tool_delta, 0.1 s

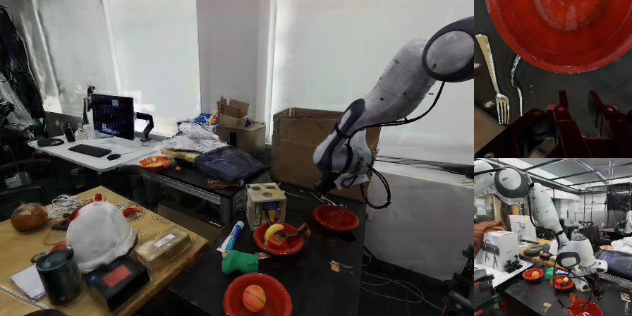R 369 492 872, -7 95 31, -92 6 -38, 27. Camera 604, 0 35 94, 100 -1 0

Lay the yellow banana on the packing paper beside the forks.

R516535477497499473501
